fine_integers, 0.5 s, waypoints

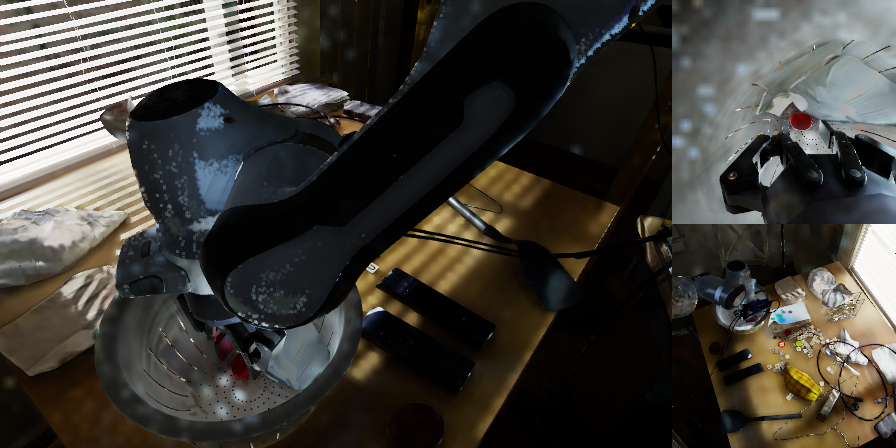R 670 201 42, -1 -1 -100, -96 28 1, 48. Camera 477 476 529, 19 -74 -65, -97 -26 1
66983,20094,4202,18795,-25054,-8,4763

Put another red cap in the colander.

67451,17850,15635,18389,-25619,-160,4788
